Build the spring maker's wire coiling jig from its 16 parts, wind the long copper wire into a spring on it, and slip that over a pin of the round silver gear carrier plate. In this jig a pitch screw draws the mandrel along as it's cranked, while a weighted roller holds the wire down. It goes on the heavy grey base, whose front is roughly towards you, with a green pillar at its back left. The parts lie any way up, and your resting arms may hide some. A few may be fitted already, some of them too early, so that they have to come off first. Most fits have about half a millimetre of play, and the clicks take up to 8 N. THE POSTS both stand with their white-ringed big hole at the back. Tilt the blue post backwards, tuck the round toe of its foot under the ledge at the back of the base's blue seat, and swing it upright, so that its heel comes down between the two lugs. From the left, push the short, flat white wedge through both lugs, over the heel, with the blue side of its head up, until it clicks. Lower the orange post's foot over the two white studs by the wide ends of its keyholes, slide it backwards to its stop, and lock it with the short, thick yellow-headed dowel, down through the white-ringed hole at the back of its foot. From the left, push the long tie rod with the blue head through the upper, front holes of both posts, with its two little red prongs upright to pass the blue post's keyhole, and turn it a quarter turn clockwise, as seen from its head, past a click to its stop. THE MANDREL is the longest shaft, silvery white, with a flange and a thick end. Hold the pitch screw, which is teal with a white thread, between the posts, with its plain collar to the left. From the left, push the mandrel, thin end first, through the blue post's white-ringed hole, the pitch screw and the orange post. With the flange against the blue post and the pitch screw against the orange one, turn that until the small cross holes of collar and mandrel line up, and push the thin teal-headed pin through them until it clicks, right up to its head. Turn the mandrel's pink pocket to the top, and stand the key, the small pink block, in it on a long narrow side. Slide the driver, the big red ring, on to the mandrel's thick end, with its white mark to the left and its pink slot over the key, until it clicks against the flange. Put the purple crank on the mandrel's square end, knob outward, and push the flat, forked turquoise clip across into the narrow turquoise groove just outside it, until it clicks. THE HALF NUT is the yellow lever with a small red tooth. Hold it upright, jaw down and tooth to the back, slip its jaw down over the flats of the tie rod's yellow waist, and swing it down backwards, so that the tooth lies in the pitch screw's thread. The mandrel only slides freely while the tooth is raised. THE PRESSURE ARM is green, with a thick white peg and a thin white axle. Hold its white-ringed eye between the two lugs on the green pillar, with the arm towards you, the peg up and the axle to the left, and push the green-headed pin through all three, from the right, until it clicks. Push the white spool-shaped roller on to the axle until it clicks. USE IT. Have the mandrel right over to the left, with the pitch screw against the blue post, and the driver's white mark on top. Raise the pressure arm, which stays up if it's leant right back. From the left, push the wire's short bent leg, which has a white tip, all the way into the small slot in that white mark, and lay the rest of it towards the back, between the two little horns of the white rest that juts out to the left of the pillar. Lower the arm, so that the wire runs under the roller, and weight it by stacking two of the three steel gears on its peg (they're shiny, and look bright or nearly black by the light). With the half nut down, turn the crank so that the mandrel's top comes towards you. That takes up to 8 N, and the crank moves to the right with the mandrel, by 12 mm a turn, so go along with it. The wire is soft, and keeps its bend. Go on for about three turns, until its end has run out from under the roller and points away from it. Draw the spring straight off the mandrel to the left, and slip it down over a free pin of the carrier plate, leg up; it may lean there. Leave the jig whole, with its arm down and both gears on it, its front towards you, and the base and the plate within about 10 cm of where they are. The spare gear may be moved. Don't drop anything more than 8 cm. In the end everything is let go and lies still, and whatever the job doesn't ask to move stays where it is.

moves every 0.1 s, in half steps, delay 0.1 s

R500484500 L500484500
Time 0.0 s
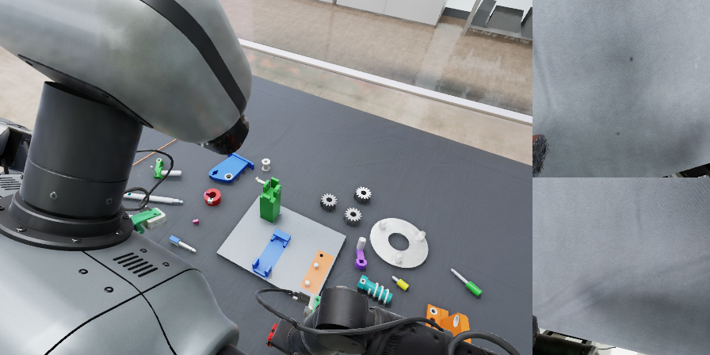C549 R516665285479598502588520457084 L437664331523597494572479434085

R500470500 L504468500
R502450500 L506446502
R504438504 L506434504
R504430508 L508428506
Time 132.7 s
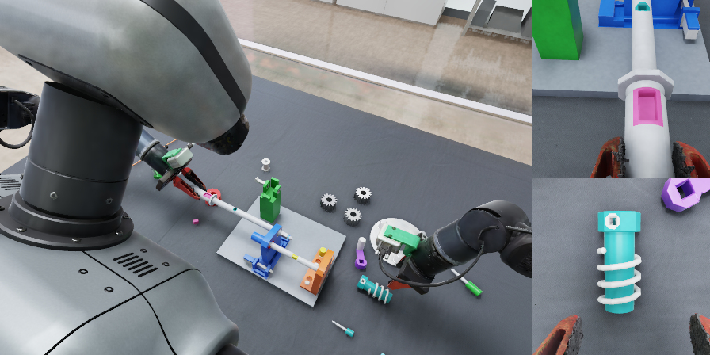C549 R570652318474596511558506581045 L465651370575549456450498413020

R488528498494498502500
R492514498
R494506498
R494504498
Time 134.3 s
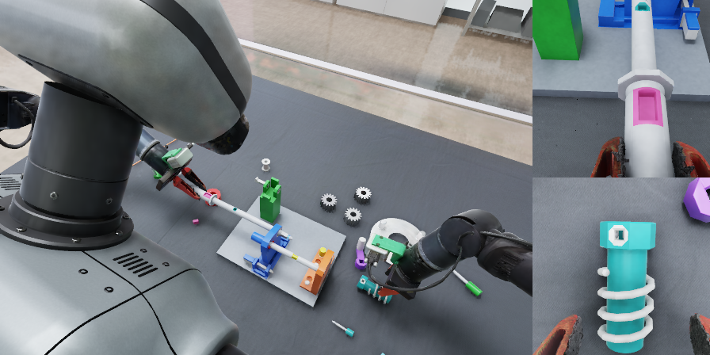C549 R567663319473596506556510582045 L465651370575549456450498413020

R482542500
R486530502
R490522502
R494512502
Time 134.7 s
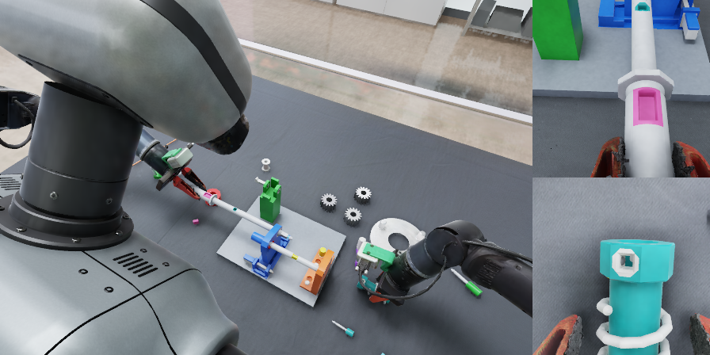C549 R565670318473596505555511583045 L465651370575549456450498413020

R498504502
R500500502500500500460
R500500504500500500460
R500500504502500500468
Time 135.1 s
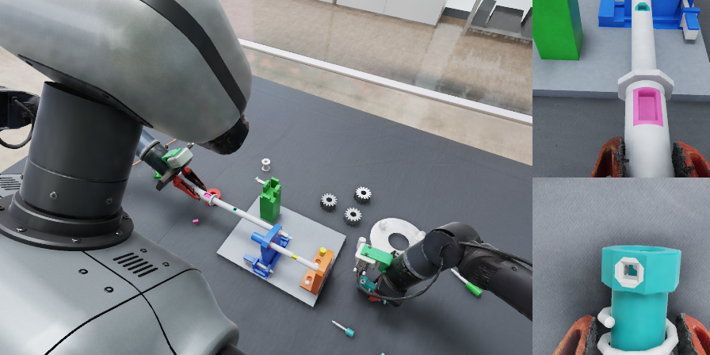C549 R564671318473596505555511583032 L465651370575549456450498413020

R500500504502500500469
R500500502500500500469
R502500502500500500469
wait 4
R502480500
R504460496
R496428500496500500490
R492404504494500502490
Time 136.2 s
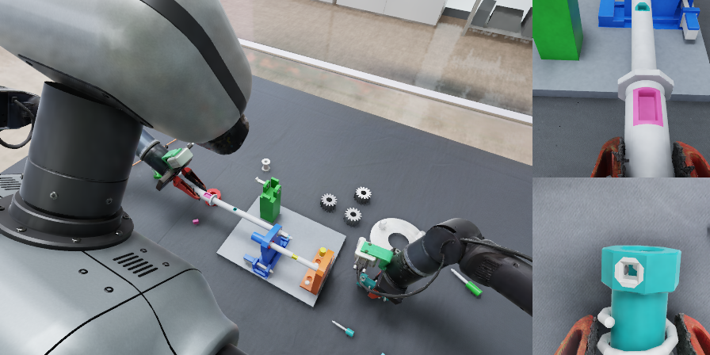C549 R563667318472596504555512583031 L465651370575549456450498413020

R469386521494496504490
R451376531494496504490
R425380542492492506490
R411388548490490508490
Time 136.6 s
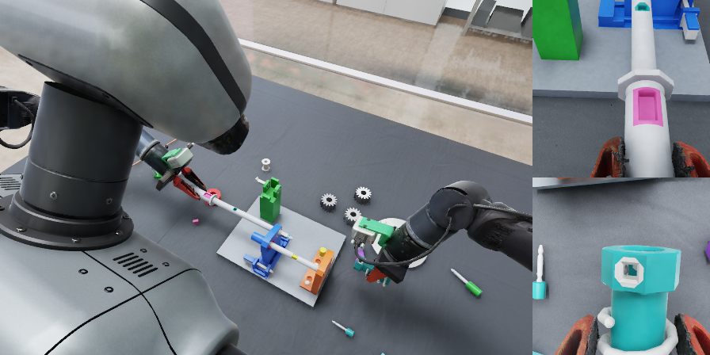C549 R558651320469595498555519581031 L465651370575549456450498413020

R405412550490490508490
R403432552490490508490
R411468542488490508490
R415494534488490508490
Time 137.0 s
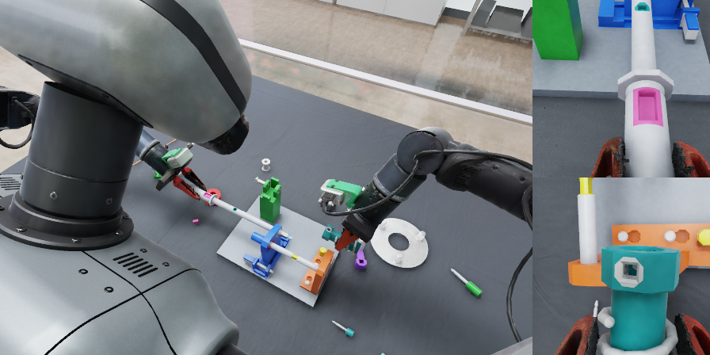C549 R541634328463592489551530581031 L465651370575549456450498413020

R433526522490492506490
R448548517492492506490
R468550505492496506490
R482540498494496504490
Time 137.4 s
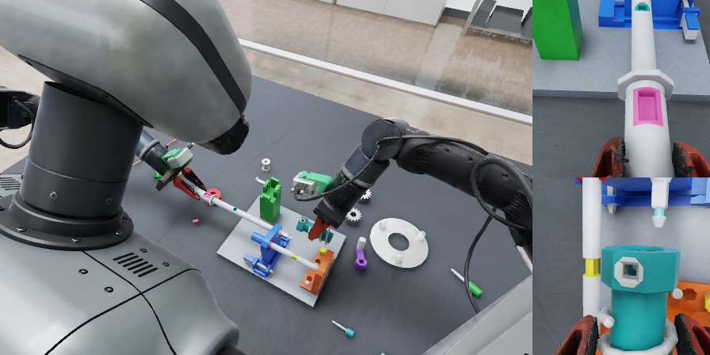C549 R528638335460590482546536581031 L465651370575549456450498413020

R492522494
R496508494
R498502494
R500500494
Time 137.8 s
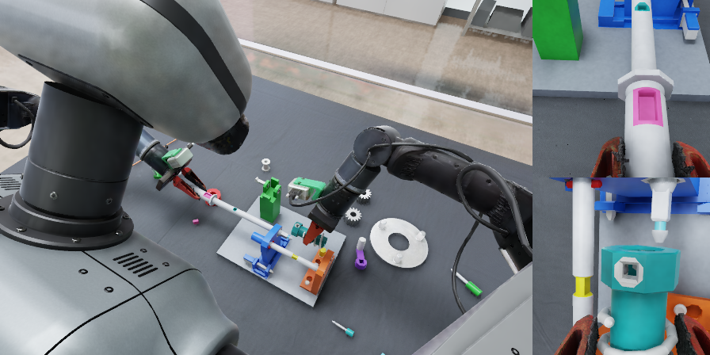C549 R527642335459589480545538581031 L465651370575549456450498413020

R500500496
R500500496
hold
R500514498
R500528498
R498540496
R498544496498502502490
R496538496
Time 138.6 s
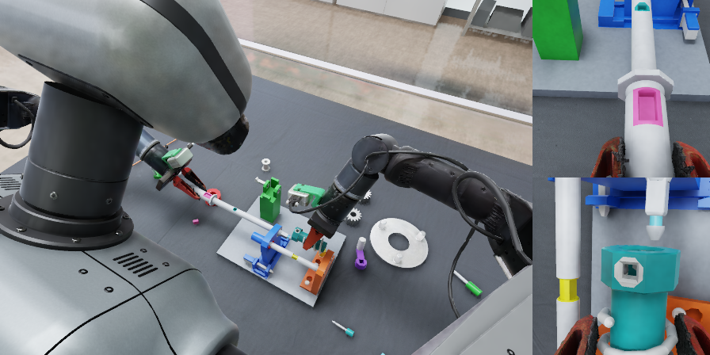C549 R527647334460589480544538581031 L465651370575549456450498413020

R496534496
R496518498
R496508500
R496500502
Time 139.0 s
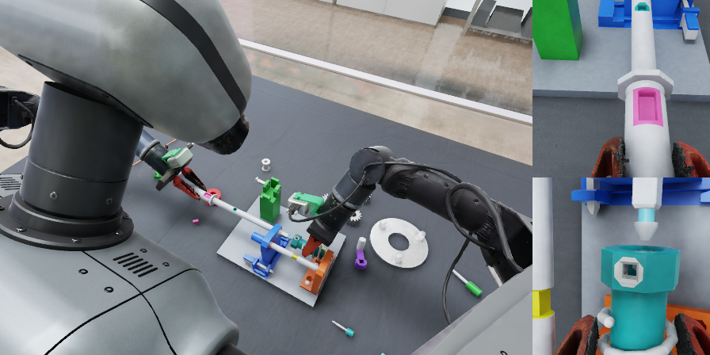C549 R527652333459589480545539580031 L465651370575549456450498413020

hold
hold
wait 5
R500500500498500502490
R500500498496500502490
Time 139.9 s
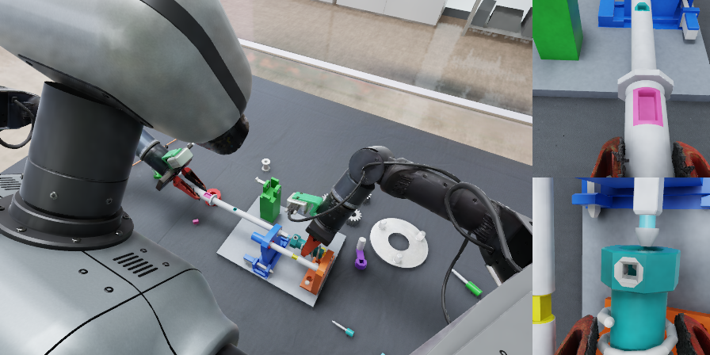C549 R527652334459589480545539581031 L465651370575549456450498413020

hold
hold
hold
hold
hold
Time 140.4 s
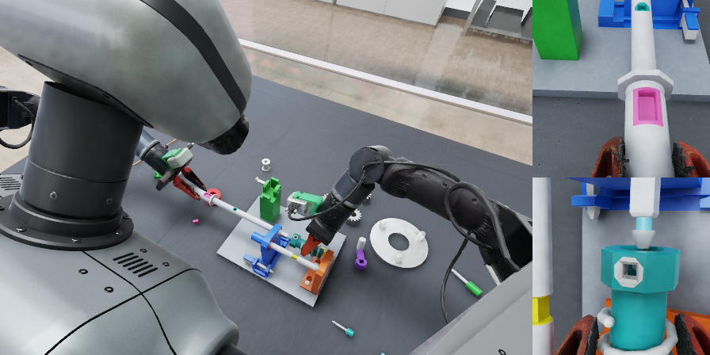C549 R526652334458588479544540580031 L465651370575549456450498413020

hold
L510498494
L518496486498502498490
L522496487
L520498486
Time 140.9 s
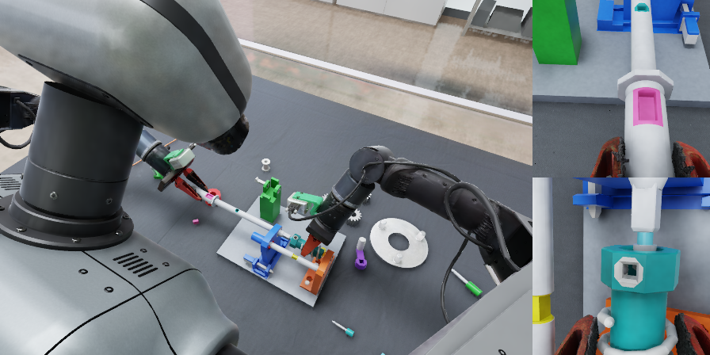C549 R527652334458588479544540580031 L466651369575549455450497413020

L518498488
L516500488502500498490
L510500492
L504500496
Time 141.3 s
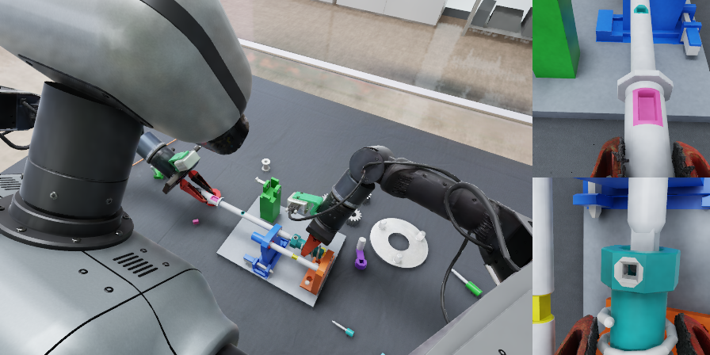C549 R527652334458588479544540580031 L470650367575548455450498414020

hold
hold
R494498508 L516498490
R490496514504500500490 L530494483498500498490
R484494516 L545492473
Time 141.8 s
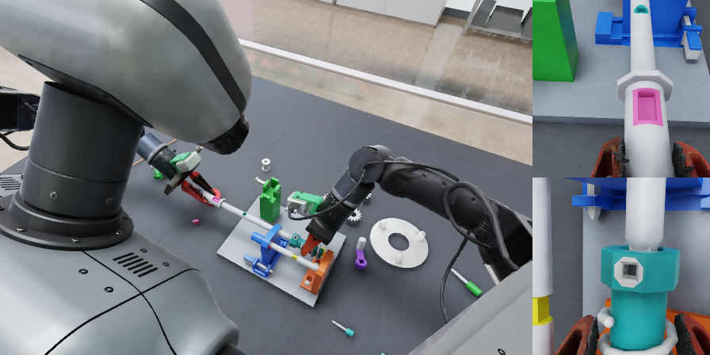C549 R526652334458588479544540580031 L471650366575548455450498413020

R482494514 L549492467498504496490
R486496512 L547492469
R490496508 L545494471
R494494506 L545494471
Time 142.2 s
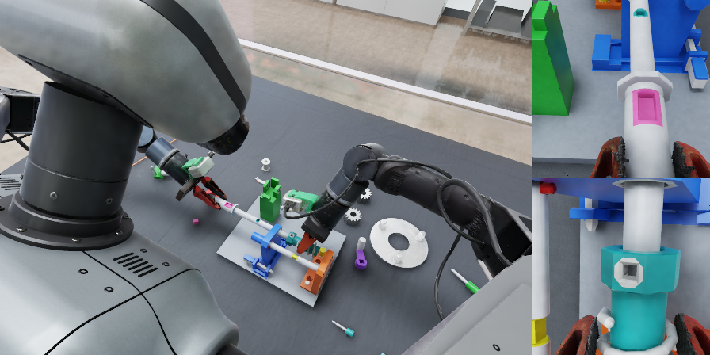C549 R524652335459589479544539581031 L479650361576547455450498414020

R496494504 L545494471
R496494504 L537492475
R496496504 L529492479
R500496506 L518490484
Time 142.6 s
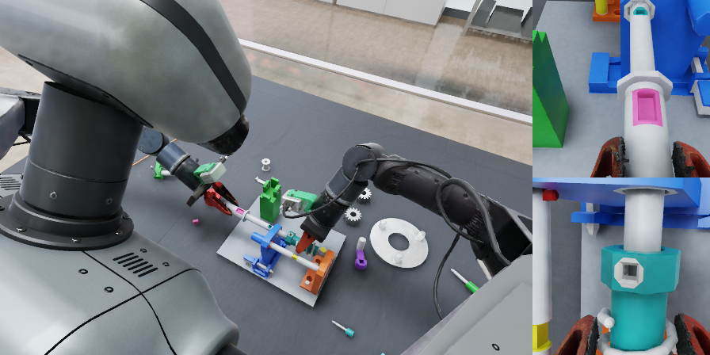C549 R524652335458588479544540581031 L486650358575547455449498414020

R500496504 L512490488
R500496504 L508492490
R500496504 L508492490
R500496504 L508492492
R500498502 L506492492
R500498502 L506492492
R500498504 L506492492
R500498504 L506492492
L522490485
L539490477498500496490
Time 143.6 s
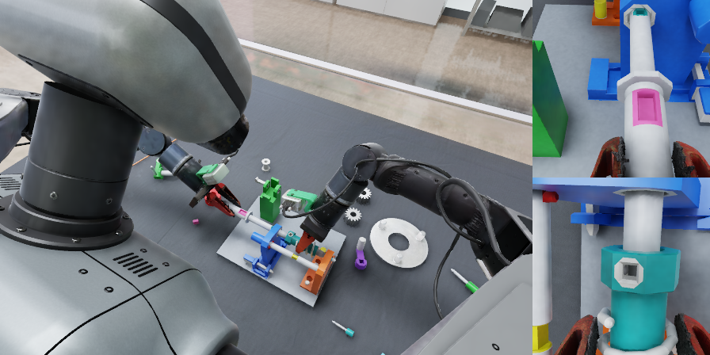C549 R524652335458588479544540581031 L487650357575547454449498414020

L551488467498502494490
L555486463498502494490
L559488463498502494490
L557488467500502494490
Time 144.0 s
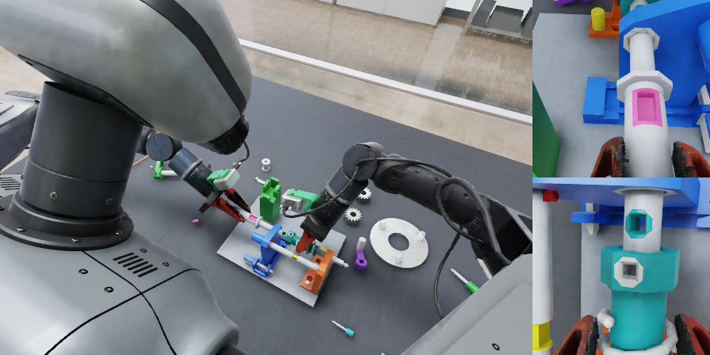C549 R524652336458589479544540581031 L494651353575548454450497414020

L549488471498500494490
L543488475498500494490
L528488485498500494490
L518490488498500494490
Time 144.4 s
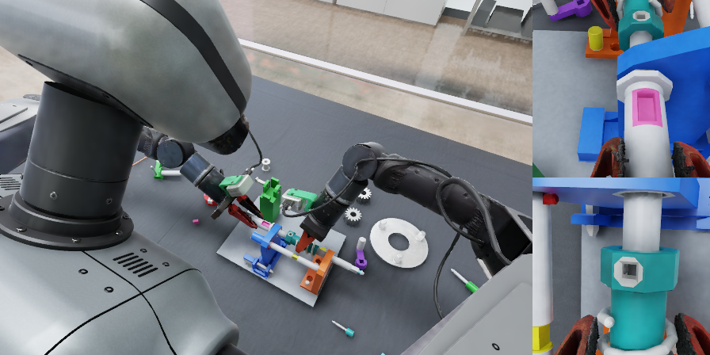C549 R524652336458588479544540580031 L500651349575548455449498414020

L512492496
L510494498500500496490
L510492498
L510492498
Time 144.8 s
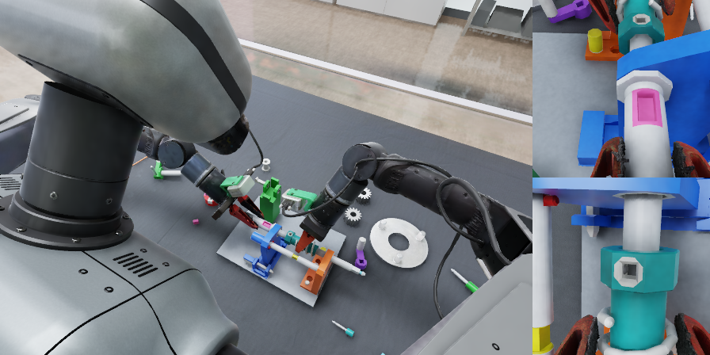C549 R524652336458588479544540580031 L501651349575547454449498414020

L510492498
L510492498
L510492498
L510494498
L510492498
L510492498
R510500492 L510494498
R520500484498498498490 L510492498
R529504479 L510492498
R535506475494500498490 L510492498
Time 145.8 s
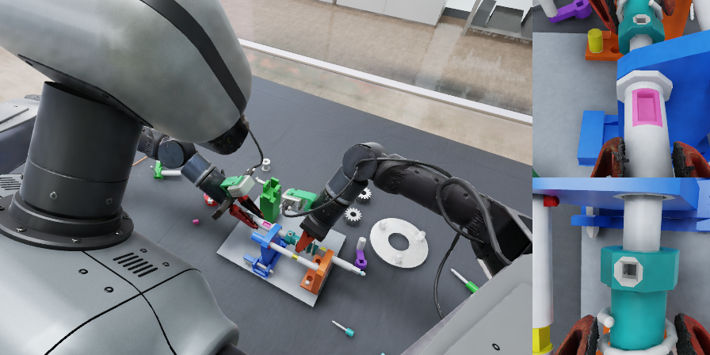C549 R524652336458588480544539581031 L501651349575547454449498414020

R541506471494500496490 L510494498
R545506469492500494490 L510494498
R545506469492500494490 L510492498
R539506473492500494490 L510492498
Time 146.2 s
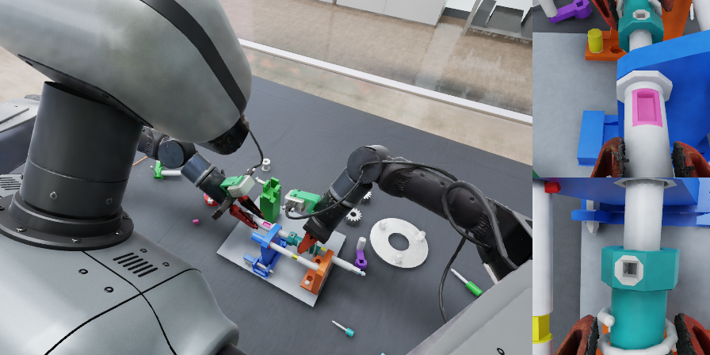C549 R525652335457588480544539581031 L501651349575547454449498414020

R529506479494500494490 L510492498
R522506483494500494490 L510492498
R520506482494500496490 L510492498
R520506482494502496490 L510492498
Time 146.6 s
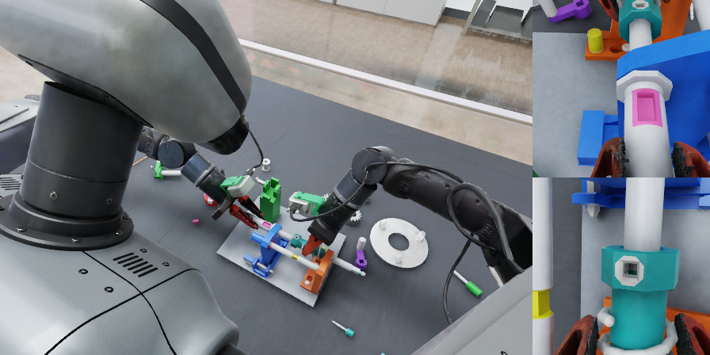C549 R527652333458588480544540581031 L501651349575548454449498414020

R514506486494502498490 L510492498
R510504488 L510492498
R510504488 L510492498
R508504488 L510492498
R510504490 L510492498
R510504490 L510492498
R508504488 L510492498
R500504492498500500490 L502498508500498498490
R494504498498498502490 L494502518502498500490
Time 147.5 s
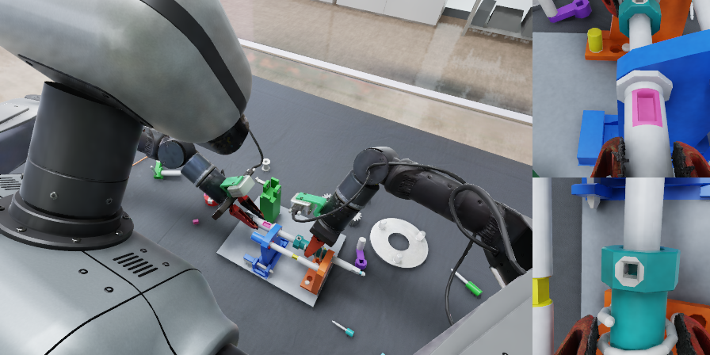C549 R528652333458588479544540581031 L501651349575548454449498414020

R496504498498500502516 L496502518502498500514
R494504498498500502516 L498500518502496500508
R494504498498500502514 L498502516500496500506
R488504502 L495506526502494502500
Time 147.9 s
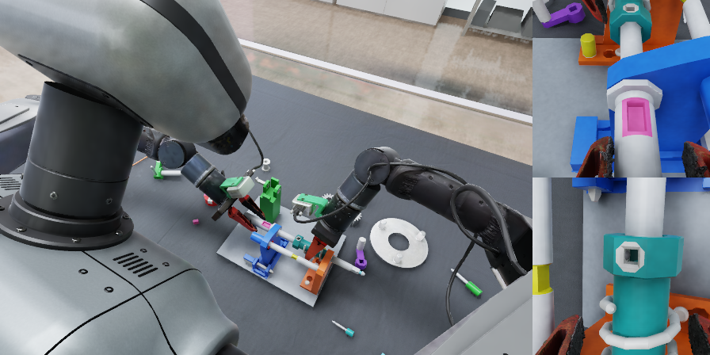C549 R529652332459588478544540580044 L501650348575547453447498415029

R486504502 L495506526502494502500
R488504502 L497506526502494502500
R488502502 L495506524502494502500
R490502502 L496506520
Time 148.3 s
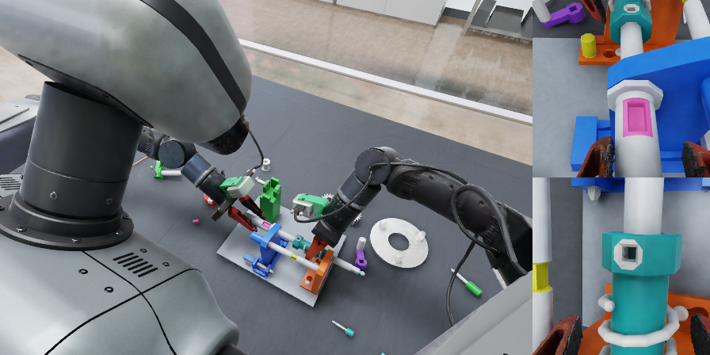C549 R529652332458588478544541580045 L501650348575547453448498415028

R492502502 L498504514
R504486504 L486494518
R518470508502500498500 L474482519502500500500
R526454513504500498481 L457472527
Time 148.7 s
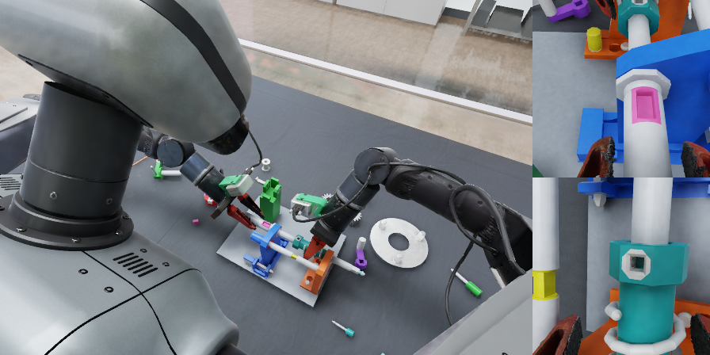C549 R528651332457587478543542580045 L499650350575547454449498414028

R530440513506500500481 L449466529
R538438501512504504488 L451470529504500500500
R546440493518508506500 L459474525508502498500
R559450469524512511500 L476476507526512497500
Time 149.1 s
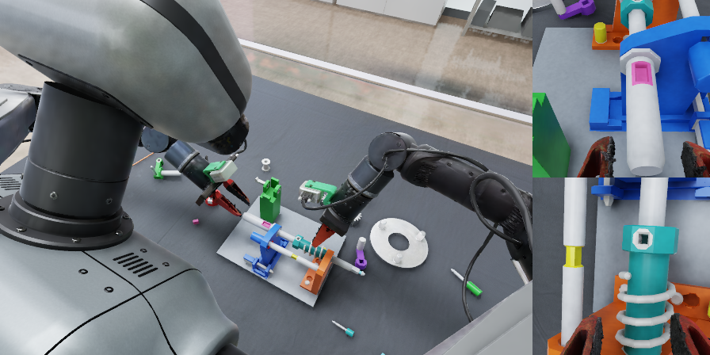C549 R532642334454587482542539582028 L491645355575548454448500415028

R569462450528514513500 L490476496540518497500
R582484418530518517500 L515468470558526493500
R589502398532522519500 L531462453568532490500
R591528382532526519500 L546456431570538488500
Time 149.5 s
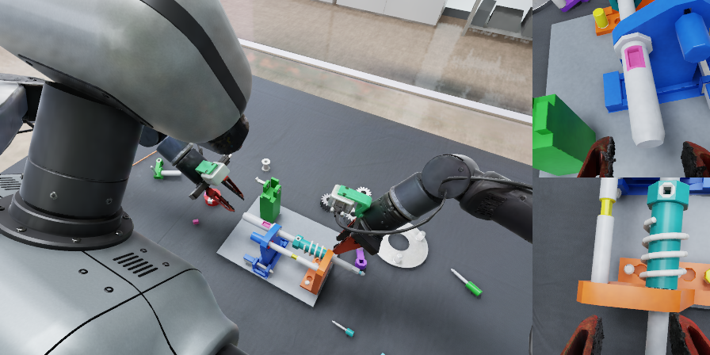C549 R541635325444583502541526587027 L489641355571560463439527426028

R587546376529526521500 L550458427568536490500
R579560382524526519500 L548460429556532491500
R571568388520526518500 L544462431544528491500
R552572403518522516500 L533470447530520493500
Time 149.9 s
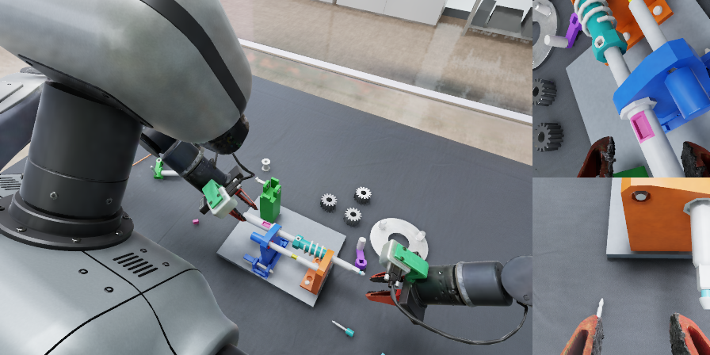C549 R554642306434570528547509588027 L497635344567570478428556459028

R540576413514520514500 L523476457520514494500
R520574430512514514500 L513486476510508498500
R505572446510512514500 L506492486
R493566466506510512500 L502496496
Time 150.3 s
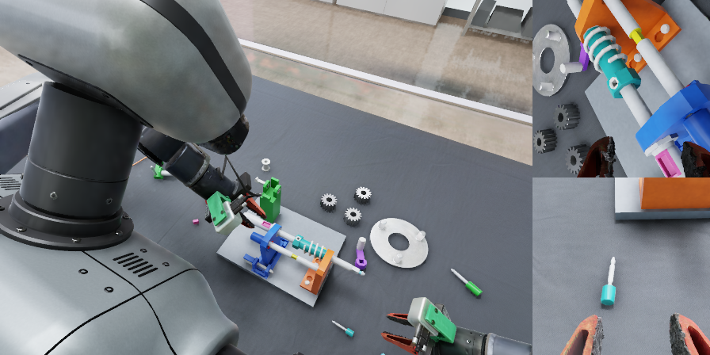C549 R560654294431557544554500584027 L501632339568571482427562472028

R487560478504508510500
R480544492504502508500
R478532499502502506500
R486518502
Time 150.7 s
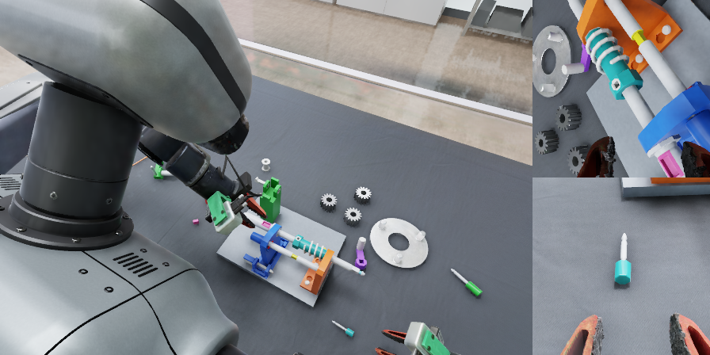C549 R559663291430551550558499582027 L501631338568571482427562472028

R492508500
hold
hold
hold
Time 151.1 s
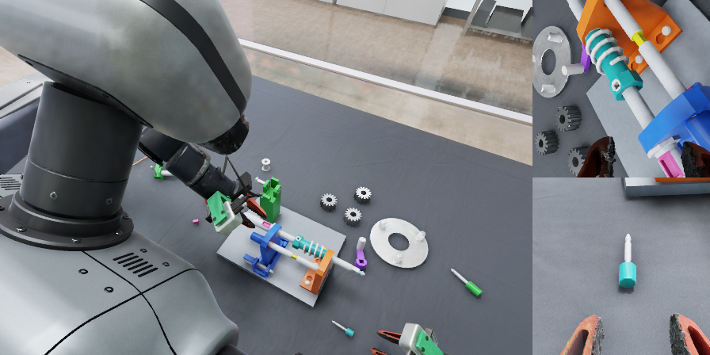C549 R557665291430550550558500582027 L501631338568571481427562472028

R488506506
R478510509
R462518517498500502500
R451524523
R453524523
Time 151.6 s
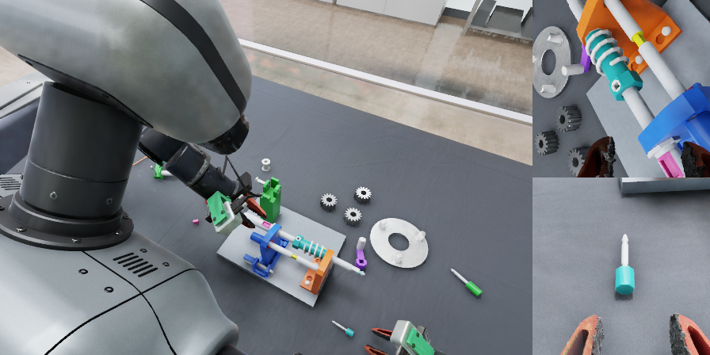C549 R555667293431552551559500581027 L501631338568571481427562472028

R460520519
R472514513
R478508511
R486504506
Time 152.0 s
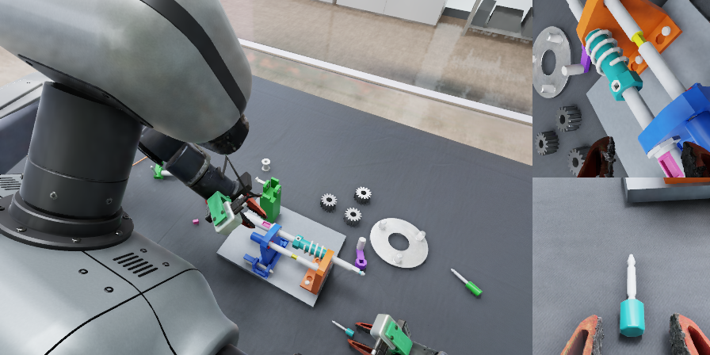C549 R549671297431551551559500581027 L501631338568571481427562472028

R492500502
R496500500500500502472
R498498500500500502472
R498500500500500502485
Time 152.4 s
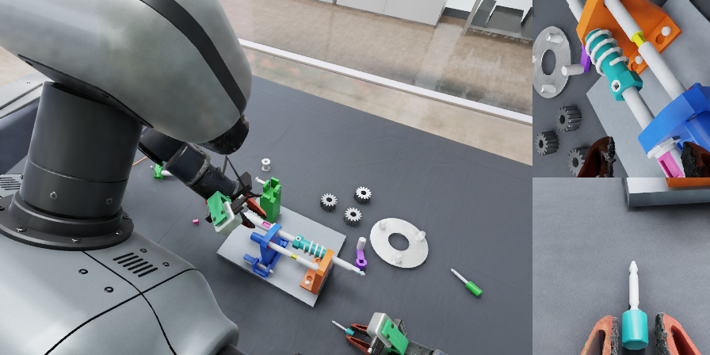C549 R547672297430551550559500581012 L501631338568571481427562472028

R498500500500500500491
R498500500500500500491
R500500500500500500491
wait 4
R504482502
R510466504500502498491
